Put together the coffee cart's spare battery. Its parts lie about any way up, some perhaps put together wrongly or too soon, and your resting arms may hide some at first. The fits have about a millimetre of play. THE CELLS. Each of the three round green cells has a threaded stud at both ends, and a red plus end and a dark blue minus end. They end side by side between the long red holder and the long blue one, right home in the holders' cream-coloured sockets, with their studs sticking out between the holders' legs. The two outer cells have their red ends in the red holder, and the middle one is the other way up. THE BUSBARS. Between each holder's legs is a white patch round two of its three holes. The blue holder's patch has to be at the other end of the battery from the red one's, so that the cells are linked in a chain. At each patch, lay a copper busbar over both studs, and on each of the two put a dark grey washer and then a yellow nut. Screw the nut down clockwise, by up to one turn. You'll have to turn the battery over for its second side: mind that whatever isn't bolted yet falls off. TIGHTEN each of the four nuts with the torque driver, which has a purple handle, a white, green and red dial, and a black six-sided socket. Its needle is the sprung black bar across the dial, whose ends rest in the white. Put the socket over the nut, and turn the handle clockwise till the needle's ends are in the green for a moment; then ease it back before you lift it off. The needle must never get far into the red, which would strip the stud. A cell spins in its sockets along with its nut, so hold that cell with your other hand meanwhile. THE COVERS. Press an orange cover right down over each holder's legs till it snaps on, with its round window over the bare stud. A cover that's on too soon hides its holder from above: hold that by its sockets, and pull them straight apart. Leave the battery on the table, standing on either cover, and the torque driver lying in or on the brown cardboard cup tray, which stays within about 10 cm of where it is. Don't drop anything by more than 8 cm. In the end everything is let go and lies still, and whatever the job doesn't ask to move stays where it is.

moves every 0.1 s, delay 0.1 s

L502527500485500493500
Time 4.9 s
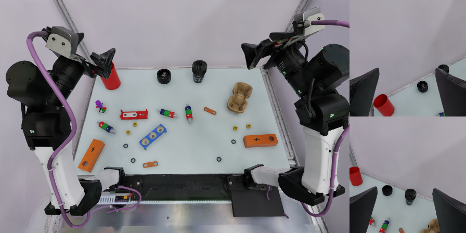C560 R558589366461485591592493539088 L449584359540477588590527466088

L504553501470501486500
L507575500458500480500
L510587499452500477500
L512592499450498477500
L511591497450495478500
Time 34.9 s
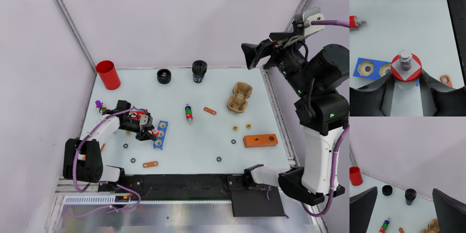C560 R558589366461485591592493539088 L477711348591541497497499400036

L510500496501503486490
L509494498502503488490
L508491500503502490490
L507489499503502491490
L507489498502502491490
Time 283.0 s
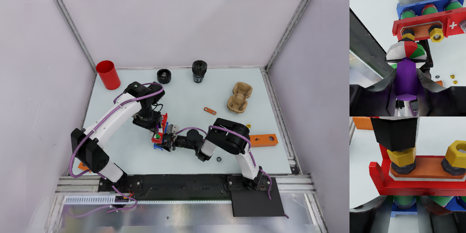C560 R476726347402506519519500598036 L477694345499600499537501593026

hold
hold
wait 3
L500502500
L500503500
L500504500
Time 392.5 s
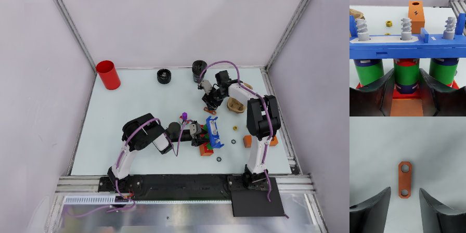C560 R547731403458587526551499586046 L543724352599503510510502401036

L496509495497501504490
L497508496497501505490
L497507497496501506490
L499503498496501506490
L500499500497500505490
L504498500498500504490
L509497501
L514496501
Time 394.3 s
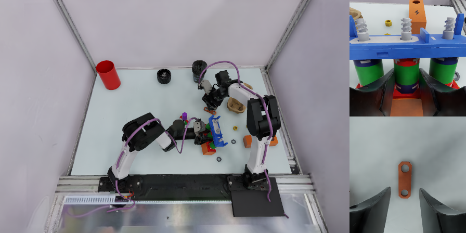C560 R547731403458587526551499586046 L546724354599507509509500400036

L509502495
L509502495
L509502495
L509502495
L509502495
L509502495
L509501495500501500508
L509501495
L506501495
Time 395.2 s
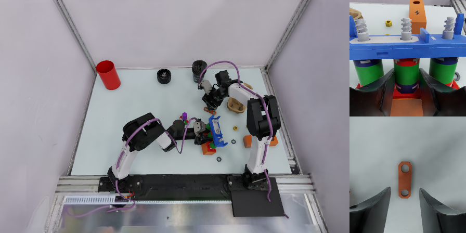C560 R547731403458587526551499586046 L547724354599506510510500400036

L503501494
L500502494
L498502494
L495502494
L493503493
L492504493
L491504493
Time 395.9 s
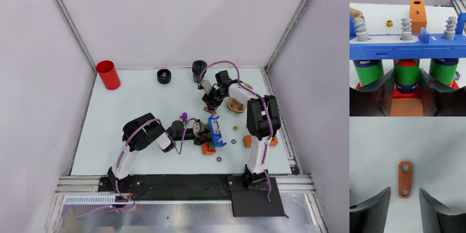C560 R547731403458587526551499586046 L546724353599506510510501401036

L492504494
L492504494
L495502495500502501500
L498500495
L501498495
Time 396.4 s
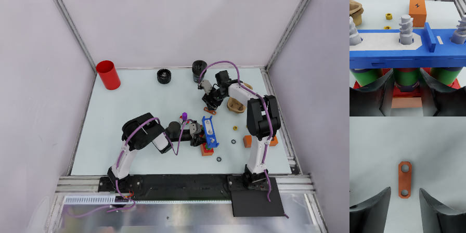C560 R547731403458587526551499586046 L542727353599508510510500401036

L502496496
L503496496
L503496496
L503496496
L503496496
L503496496
L502496496
L502496497
L499496498
L496496499
L496497498
L497498497500501500500
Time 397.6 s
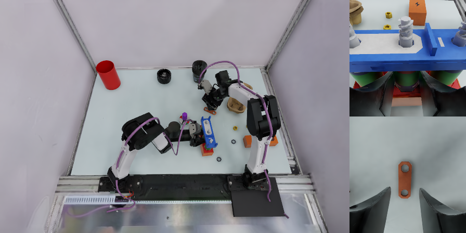C560 R547730403458587526551499586046 L541727353599508510510500401036

L499493497500501499514
L499490498500501498510
L499491498500501498508
L500491501
L500491502
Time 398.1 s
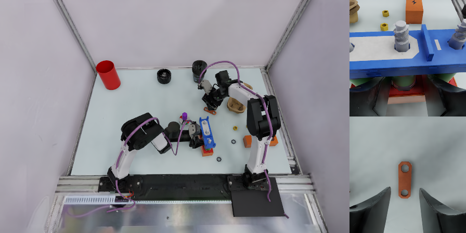C560 R547730403458587526551499586046 L540727351599509508508499400047

L500491502
L500491502
L500491502
L500491502
L501491502
L501491502
L501491503
L501492503
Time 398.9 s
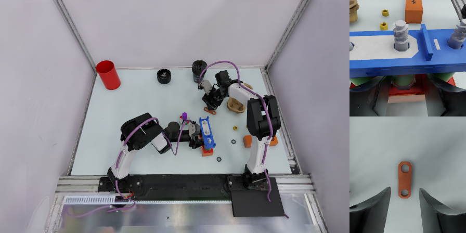C560 R547730403458587526551499586046 L540727351599510508508499400047

L502492503502499498500
L502492502503499498500
L502492502503499498500
L502493502503500498500
L502495501
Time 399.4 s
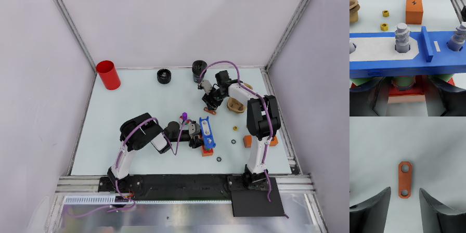C560 R547730403458587526551499586046 L540727351599509509509498400047

L501496501
L501496501
L501496501
L501496501
L501496501
L501497501
L501497501
L501498501
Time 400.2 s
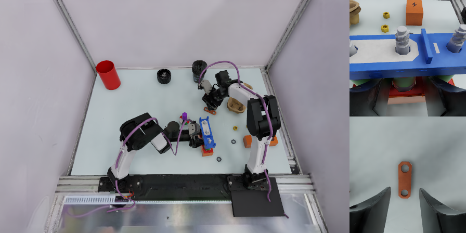C560 R547730403458587526551499586046 L540726352599508509509499400047

hold
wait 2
L492498498
L483496496500502500500
L475495495
L470497494500502501500
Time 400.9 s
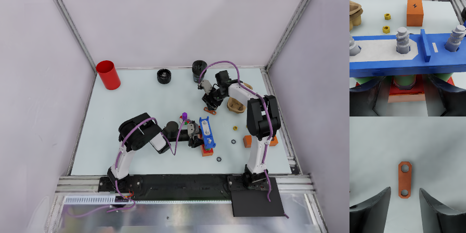C560 R547730403458587526551499586046 L539725352599508509509500400047

L470501492498503503500
L470505490496503505500
L467500487493504506514
L462496484490504507514
L459483485492502505529
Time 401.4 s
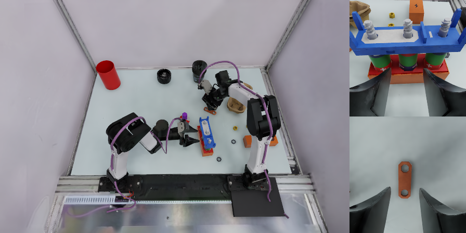C560 R547730403458587526551499586046 L527719352599508510510501401055

L458472487494501502519
L466473490496500501522
L473479493497500500510
L484500493494501503507
L491518492491502506500
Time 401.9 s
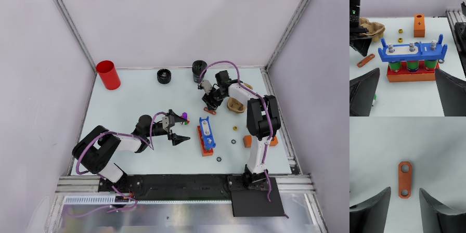C560 R547730403458587526551499586046 L514700352599500514514507401086

L496527492489502507500
L497526492490502507500
L497524492491502506500
L497523493491502505500
L498520494492502505500
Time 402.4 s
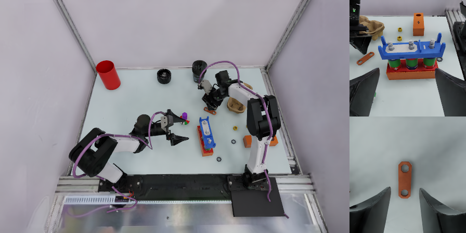C560 R547730403458587526551499586046 L513700351599501514514506401087

L499514496494501503500
L500508498496500502500
L500502499
hold
hold
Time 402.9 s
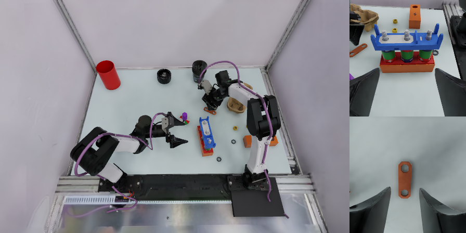C560 R547730403458587526551499586046 L512705349599506512512500401087

hold
hold
hold
L500498501
L501498501
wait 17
R498508503501500500500
R498515506502501501500
R497519508503501501500
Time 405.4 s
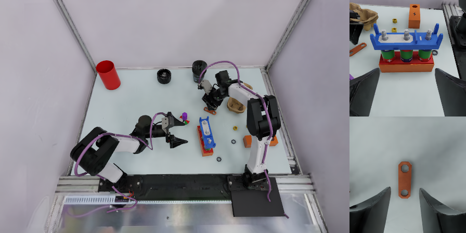C560 R547731403458587526551499586046 L512705349599506512512499401087

R498523504
R500524497499501500500
R500522494
R500520494497501499500
R501519493497501499500
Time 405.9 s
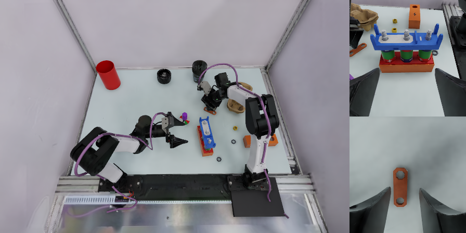C560 R547735405458586529551497586046 L512705349599506512512499401087

R501519492497501499500
R501519491496501499500
R501518491497501499500
R501515493497501499500
R501513493
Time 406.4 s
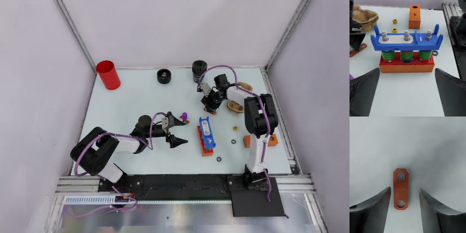C560 R547738405458586527551498586046 L512705349599506512512499401087

R500511494
R501511494
R501511494
R500510494
R500507495
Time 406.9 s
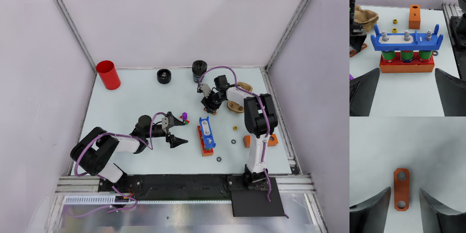C560 R547740404458587527552499585046 L512705349599506512512499401087

R499503498
hold
R500499500500500500467
R500500499500500500467
R500500499500500500477
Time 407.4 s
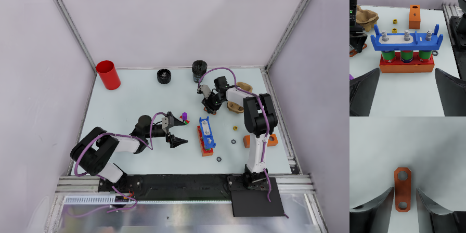C560 R547741403459587526553499585036 L512705349599506512512499401087

R500500499500500500489
R500500499500500500489
R500500499500500500489
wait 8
R501496497499500500490
R501492495
R502487494498500500490
R501482493
R501476493
R501469494
R502462489495499499490
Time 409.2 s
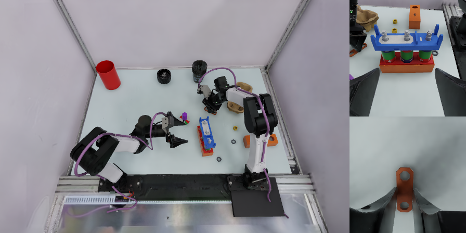C560 R548741402459588525553501585024 L512705349599506512512499401087

R503456486494499499490
R502433490496502499490
R502414494499504499490
R500397494502513500490
R498391491505520500490
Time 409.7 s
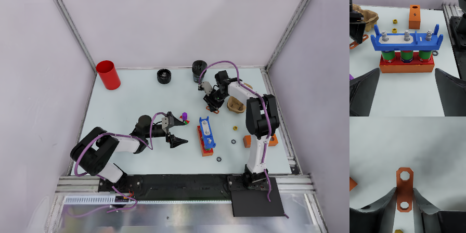C560 R549732399462591517554507584024 L512705349599506512512499401087

R495395478506532501490
R490402471508541502490
R486430449506550503490
R485454433505556503490
R485481421502553503490
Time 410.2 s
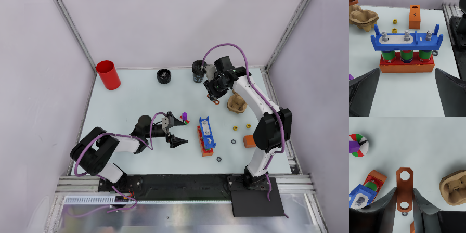C560 R544697391473588539582499557024 L512705349599506512512499401087

R486496423501549503490
R485503444503536504490
R485505461504526504490
R495510478504517501490
R503513488503511499490
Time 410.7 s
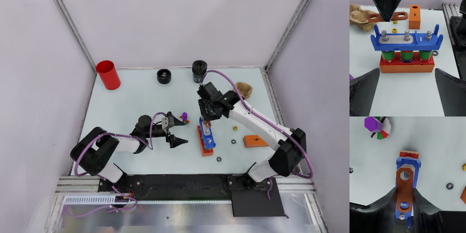C560 R535699363489588545598501522024 L512705349599506512512500401087

R507507498503508499490
R505497503505505500490
R501488507506504502490
R501487507506503502490
R502487505506502501490
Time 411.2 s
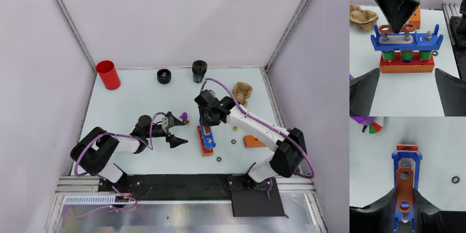C560 R536704360494589544599499515024 L512705349599506512512500401087

R502487505506502501490
R502488504505501501490
R501491503504501501490
R500495502
R499498502
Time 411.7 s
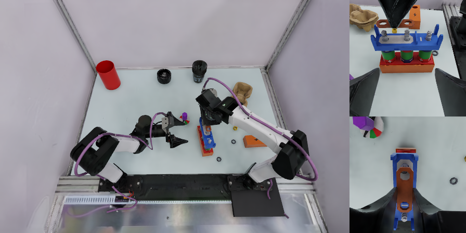C560 R536702361494587548599500513024 L512705349599506512512500401087

R498499501
R498499500
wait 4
R498502502
R497504503501499501490
R497505503
R498508502
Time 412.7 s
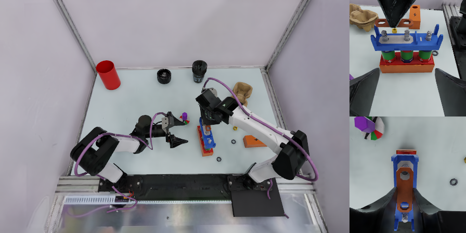C560 R536701362493586550599500513024 L512705349599506512512500401087

R501512499
R503515496498499498490
R504515495498499497490
R504511495498499497490
R503509496498499498490
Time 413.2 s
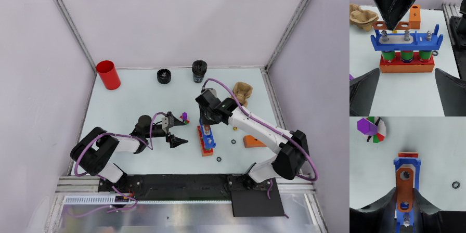C560 R535702363492586551599501513024 L512705349599506512512500401087

R504509497498499498490
R504509497498500498490
R504509497498500498490
R504509497498500498490
R503506498
R502503499
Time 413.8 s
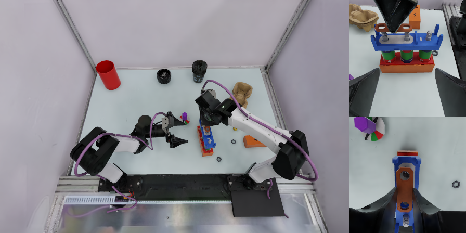C560 R535704362493586550599500513024 L512705349599506512512500401087

hold
hold
R501502500
R501504499
R501503499
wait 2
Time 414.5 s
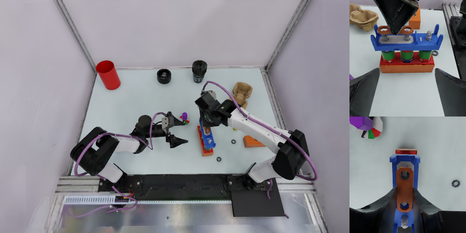C560 R536705361494587549599499513025 L512705349599506512512500401087

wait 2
R499502501500499499490
R499505501499499498490
R500506501
R500506501
R500506501
R500506501
R501506501
R501506500
R501505500
R501503500
hold
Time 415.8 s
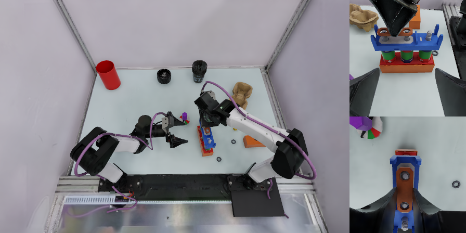C560 R536707362494587549599499514025 L512705349599506512512500401087

hold
hold
R499503501
R498506502501501501490
R497506503
R499507501
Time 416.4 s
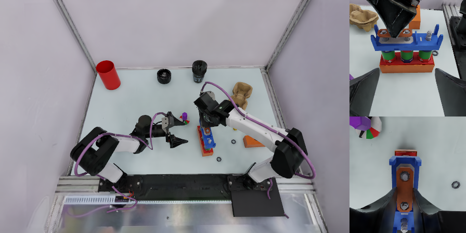C560 R536708362495587548599498514025 L512705349599506512512500401087

R499505501500501501490
R500506499
R500503500500501501514
R499502500500500501510
R500500500500501501508
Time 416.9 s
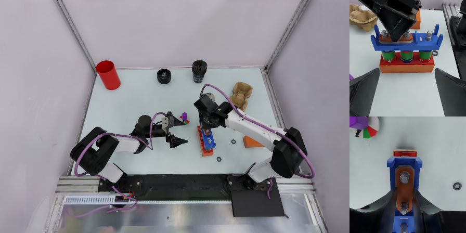C560 R536711362495587548599497514030 L512705349599506512512500401087

hold
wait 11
R501496498499500499500
R502492496
R505487494497500498500
R507481492496500497500
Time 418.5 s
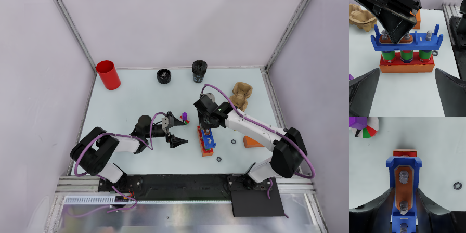C560 R536711361496588548599497514034 L512705349599506512512500401087

R506470494497500498500
R503462496
R492457499502489503500
R483456501504478506500
R488464485506462510500
